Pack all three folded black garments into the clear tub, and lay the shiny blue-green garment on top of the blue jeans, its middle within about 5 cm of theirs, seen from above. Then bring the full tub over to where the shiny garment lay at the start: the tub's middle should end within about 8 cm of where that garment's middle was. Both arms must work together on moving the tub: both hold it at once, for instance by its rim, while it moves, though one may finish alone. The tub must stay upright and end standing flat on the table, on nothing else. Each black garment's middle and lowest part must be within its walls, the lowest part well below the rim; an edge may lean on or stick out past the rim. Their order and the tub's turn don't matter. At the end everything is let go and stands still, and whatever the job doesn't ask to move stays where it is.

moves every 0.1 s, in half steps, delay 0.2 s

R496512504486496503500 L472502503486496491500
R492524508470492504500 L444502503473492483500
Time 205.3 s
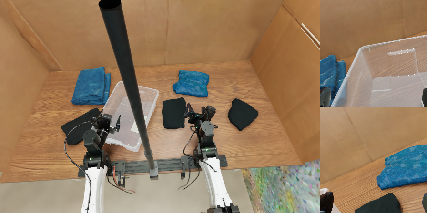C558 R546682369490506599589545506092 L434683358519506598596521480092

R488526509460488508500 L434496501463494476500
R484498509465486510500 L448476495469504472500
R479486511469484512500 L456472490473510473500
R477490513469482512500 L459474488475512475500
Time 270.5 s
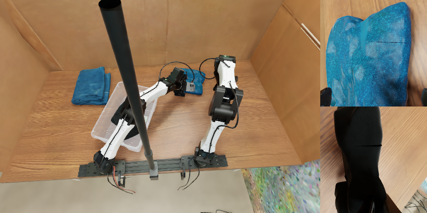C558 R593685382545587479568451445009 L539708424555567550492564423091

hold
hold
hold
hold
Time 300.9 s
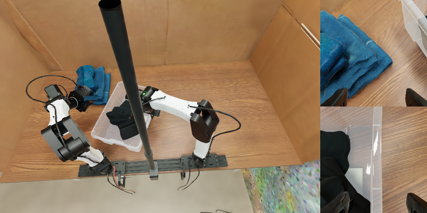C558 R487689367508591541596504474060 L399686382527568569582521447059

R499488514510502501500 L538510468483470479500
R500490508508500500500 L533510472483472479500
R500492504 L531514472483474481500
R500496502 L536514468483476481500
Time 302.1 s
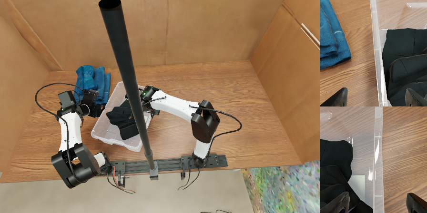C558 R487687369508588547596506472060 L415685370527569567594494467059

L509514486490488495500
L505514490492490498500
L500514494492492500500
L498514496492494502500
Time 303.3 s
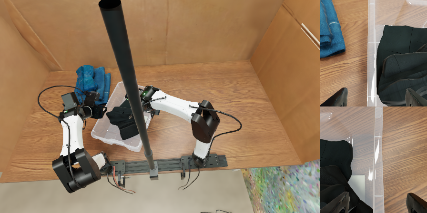C558 R487687369508588547596506472060 L417686368526572565596490474059

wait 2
R504516508 L498514492498500502500
R507532518 L497526480494500502500
R515546523 L493534472494500502500
R521550525496500496500 L492532470496502504500
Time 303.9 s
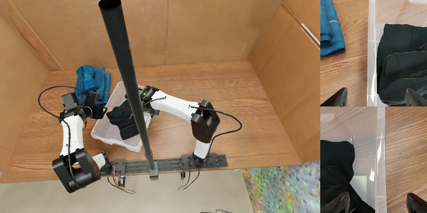C558 R486689370506588548596508473060 L418689367526573563596488474059

R521550523494500494500 L490530469496502506500
R517548519494498494500 L491526474496504506500
R515546515494498494500 L493520476498504504500
R512540509494498492500 L495512484
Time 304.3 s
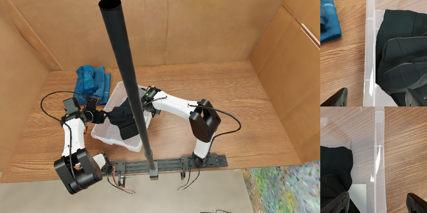C558 R488693374506587548595509472060 L417694363525575561596488475059

R512536507494498492500 L495510486500502504500
R510534509494498494500 L497508486
R514536509494498494500 L495510486498502502500
R514538509494498494500 L493510486
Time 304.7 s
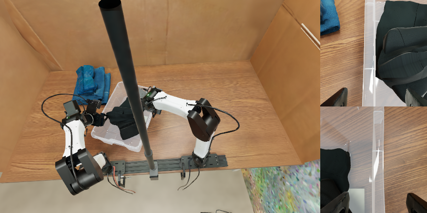C558 R489697376506588548596509472060 L417697360525576560596489474059

R514538509494498494500 L495510486
R512536509494500494500 L497512486498502502500
R510530505494500494494 L499506490500502502494
R508526500494500494494 L496500494500502502494
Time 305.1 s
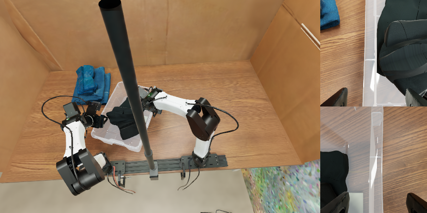C558 R490699378506588548596509472060 L416699358525577558596489475059

R508522500494500494488 L496498494500502502488
R508522500496500494488 L496498496500502502488
R508522500496500494488 L496498496502502502488
R508520500496500494488 L496496496502500502488
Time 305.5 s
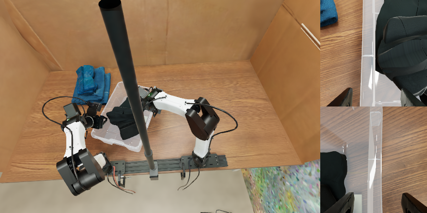C558 R490700378506588548596508472044 L417700358525578558596489474044

R508516500496500496488 L496496498502500502488
R506510500498500498488 L500498498500502500488
R502504500498500500488 L500500500500500500488
R500502500500500500488 L500498502500500500488
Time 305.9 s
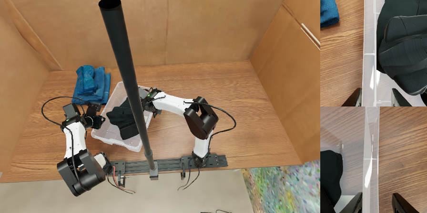C558 R491702378508588546596506472027 L416699357524578558596490474026

R504502498498500498488 L500498502500500500488
R504502498498500498491 L502498502500500500491
R504502498500500498493 L502498502500502498493
R504502500500500498494 L502498502500500498495
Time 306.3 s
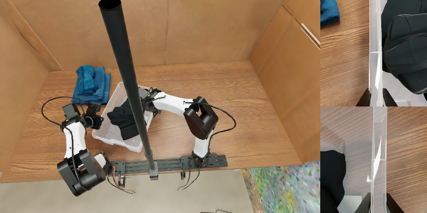C558 R490702378507588546596507473012 L416699357524578558596490474012

R504502498500500498495 L502498502502500498495
R504502498500500498495 L502498502500500498504
R504502500500500498504
R504502500
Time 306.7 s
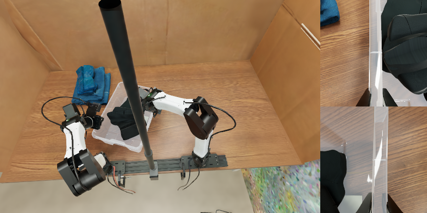C558 R490702378507588546596507473011 L416699357524578558596490474012

hold
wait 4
R508484504 L506482506
R512468507 L510464509
R527456519 L525454521
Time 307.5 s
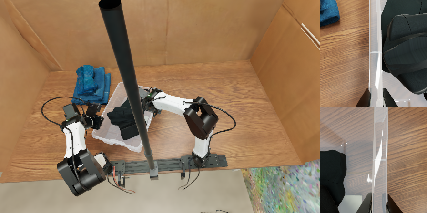C558 R490702378507588546596507473011 L416699357524578558596490474012

R542446532 L538444536506500502500
R558448547 L553450551510500501500
R563452557508498500500 L561456559512498501500
R569456562510498501500 L565462565514498503500
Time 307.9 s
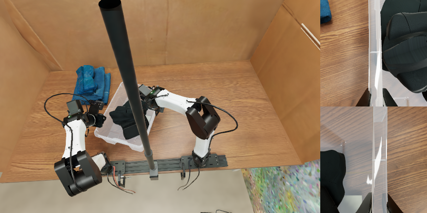C558 R496701380508591542596505471011 L422697359525581553596487474012

R571460560512498501500 L565464565512496503500
R569464560512496501500 L563464565512496505500
R569462560512496501500 L561464565512494505500
R569460560512496501500 L561466565512494503500
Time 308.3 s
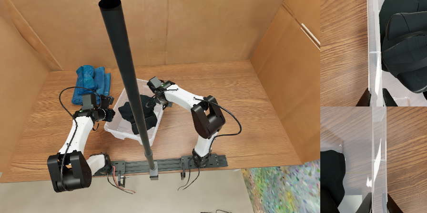C558 R508700388508591540595504470011 L434697368526581553595487472012

R569460560514496501500 L561466565512494505500
R569460560514496501500 L561466565514494505500
R569460562514496501500 L561466565514494505500
R567460564514496501500 L559466567514494505500
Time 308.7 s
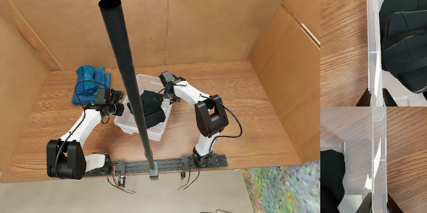C558 R519700395508591540595504470011 L445697375526581552595487472012

R565460567514494501500 L559466569514492505500
R562460571514494501500 L556466571516492505500
R560458577514492499500 L556466571516490505500
R560456579514492499500 L556466571516490505500
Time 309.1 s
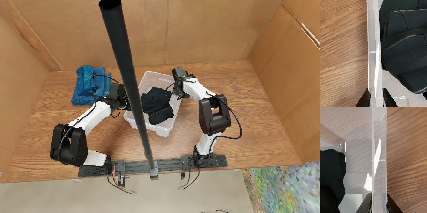C558 R533701403508591540595505468011 L459697383527581551595487470012

R562456579514492499500 L558464571516490505500
R562454579514492499500 L558464573516490505500
R562454577514492499500 L558464573516490505500
R562452577516494499500 L558464573516492505500
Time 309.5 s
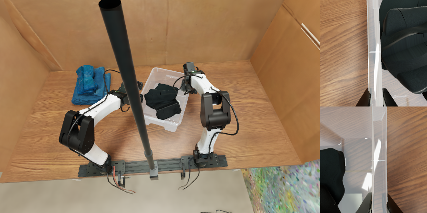C558 R545701411508592539595506469011 L470698391527581551595487470012

R562452577516494499500 L558462571516492505500
R562452577514492499500 L558462571516490505500
R564450577514492499500 L560462571516490505500
R564450577516492499500 L560462571516490503500
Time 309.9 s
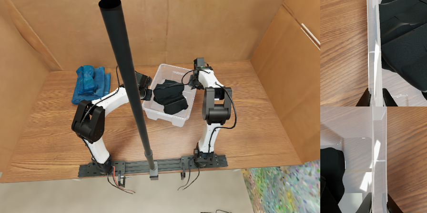C558 R555701418507592539595506468011 L481698399527582551594487470012

R564450577516494497500 L560462571518490503500
R562450577516492497500 L559462569518490505500
R562448577516492497500 L561460569516490505500
R566448575516494497500 L562460571516490505500
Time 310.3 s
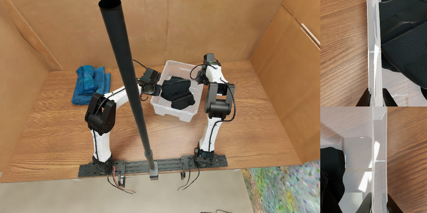C558 R569702428507592539595506469011 L494698408527582551595487470012

R566448575516494497500 L562460571518490503500
R564452575516494497500 L561464569518490503500
R560454573516494497500 L559466567518490503500
R551462565516494497500 L549474561518492503500
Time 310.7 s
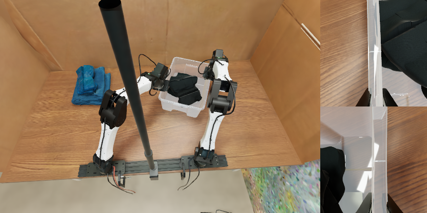C558 R581702436507592539595507469011 L506699417526582550595488470012

R541470558514494497500 L539482552518492503500
R528480547514494499500 L526488541516492503500
R520488541512494497500 L518498533514492503500
R512498531510494499500 L509506522512492503500
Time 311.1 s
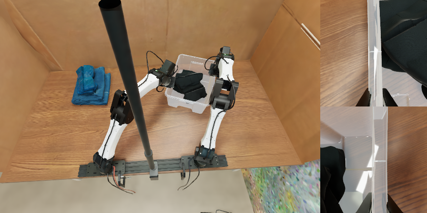C558 R589702442506591541595507469011 L514699424526581553595489470012

R507506528510496499500 L505516516510492505500
R505506524508496498500 L501516514508492504500
R501506520506496498500 L500516508506492506500
R499506516506498500540 L498516506506494506539
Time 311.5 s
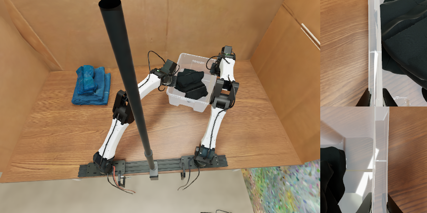C558 R590702444507590543595507470011 L515700426527579555595488470012

R499506516506498500540 L498514506506494506539
R497502514504498500522 L494518504504494508520
R495490516506498500500 L492520502502494508500
R495484516508498500500 L492520502502494508500
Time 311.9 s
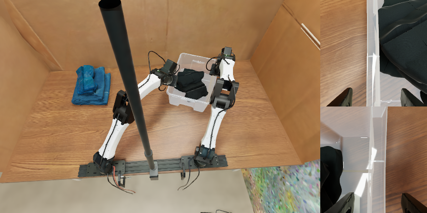C558 R591705444507590542595506470050 L516699426527578557595488471050

R495478516508498500500 L492516500500496506500
R493480514508498500500 L494510500
R493482510506498502500
R492450492 L493470482
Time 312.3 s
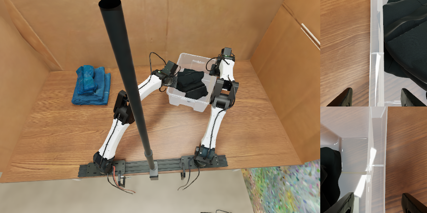C558 R591705445507590544595506471050 L515701427524578557596491472050

R489414473 L486438463
R490384465 L482402451
R490352465512498499500 L483358447506500494500
R493330474522500495500 L488332455512500491500
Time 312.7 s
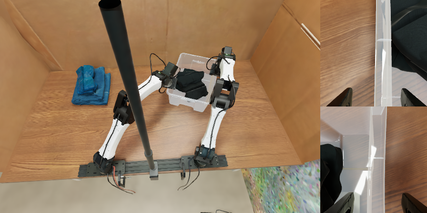C558 R590702441506592538595506470050 L513703422520582553596494473050

R497364482520500497500 L491358472513500489500
R497380478518500497500 L489362475513500489500
R497424480510500499500 L493392488510500491500
R499448482506500500500 L498404494513500489500
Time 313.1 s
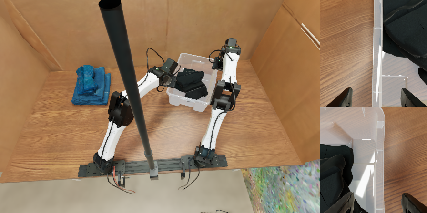C558 R589683440508589546596506471050 L511690416519582553596495473050

R501454488508500500500 L504408500515500487500
R501458488508500500500 L502414498513500489500
R499460488506500500500 L502416498513500489500
R499460488506500500500 L502416500515502489500
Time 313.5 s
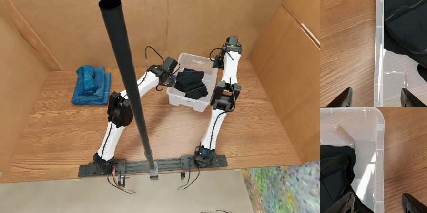C558 R589682439508589546596506471050 L510688415519583553596495474050

R499464490506500500500 L502430500512502491500
R500472496506500500500 L502450500508502492500
R498486498 L502480500
L502504500
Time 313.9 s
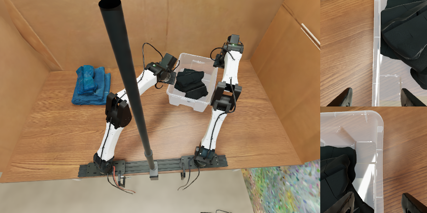C558 R589677438508588548595507471050 L510678415522579557596492473050

R498506500 L502514500
R500506500 L502514500
R500506500 L502514500
R500506500 L502514500
R500506500 L502512500
R500506500 L500512500
R500506500 L500512500
R500506500 L500512500
R500504500 L500512500
R500506500 L500512500
R500504500 L500512500
R500504500 L500512500
R500504500 L500512500
R500504500 L500512500
R500504500 L498512500
R500504500 L500510500
R500504500 L500510500
R500504500 L500506500
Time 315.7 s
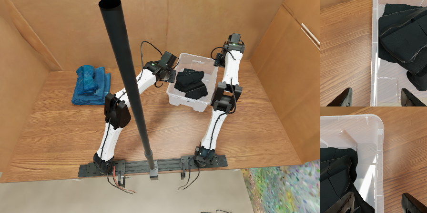C558 R589676437508587549595507471050 L510676415524578558596491473050

R500504500
R500504500
hold
hold
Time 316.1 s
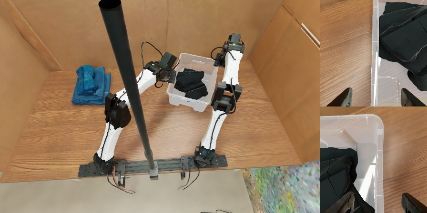C558 R589676437508587549595507471050 L510677415523578558596492473050

R500504500
hold
hold
